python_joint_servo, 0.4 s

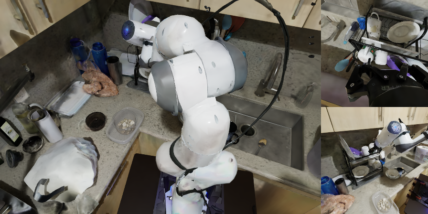R joints -2 -8 27 -127 -64 141 74, 603 179 394, 73 -33 -60, 19 94 -28, 88. Camera -328 55 997, 65 11 -75, 16 -99 -1
arm.servo_j([-0.034, -0.136, 0.466, -2.216, -1.121, 2.463, 1.288])
arm.gripper.move(0.088)

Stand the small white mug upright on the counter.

arm.servo_j([-0.054, 0.059, 0.467, -2.033, -1.334, 2.454, 1.490])
